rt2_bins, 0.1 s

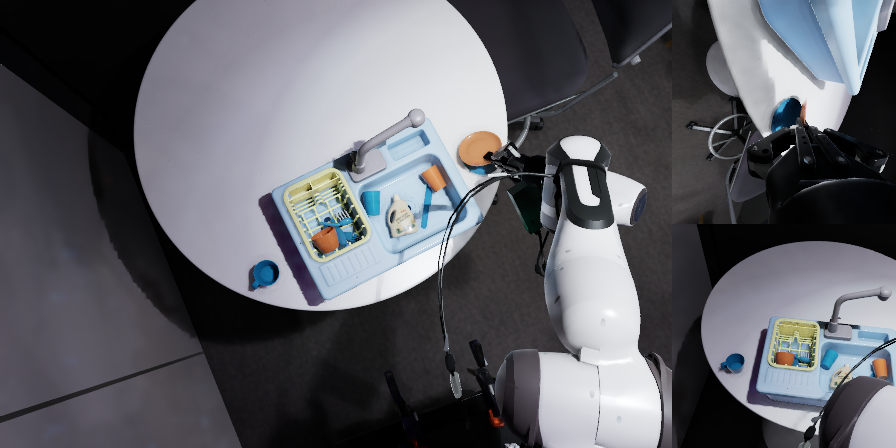R 689 -289 50, 63 34 -70, 63 32 71, 5. Camera 485 161 1145, 16 -6 -99, -33 -94 0

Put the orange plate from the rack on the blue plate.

0 124 126 127 126 134 128 190
